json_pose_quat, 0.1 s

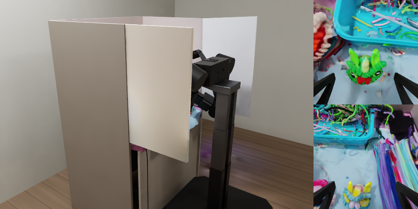R 440 -186 134, 74 0 -67, 0 -100 0, 98. L 542 92 76, 59 0 -81, 0 -100 1, 99. Camera -660 1460 798, 55 -76 -34, -81 -58 0
{"right": {"position": [0.440, -0.186, 0.134], "rotation": [0.002, 0.914, 0.000, 0.405], "gripper": 0.098}, "left": {"position": [0.542, 0.092, 0.076], "rotation": [0.002, 0.951, 0.003, 0.309], "gripper": 0.099}}

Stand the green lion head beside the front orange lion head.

{"right": {"gripper": 0.100}, "left": {"position": [0.546, 0.091, 0.068], "rotation": [0.001, 0.951, 0.007, 0.309], "gripper": 0.100}}
